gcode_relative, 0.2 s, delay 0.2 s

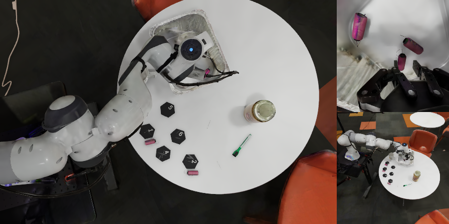R 759 267 38, 14 26 -96, -87 49 1, 41. Camera 564 -71 1207, 2 9 -100, 96 -28 0

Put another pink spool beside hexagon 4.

G91 G1 X0.1 Y0.1 Z-0.4 A0.0 B0.0 C0.0 S39.9
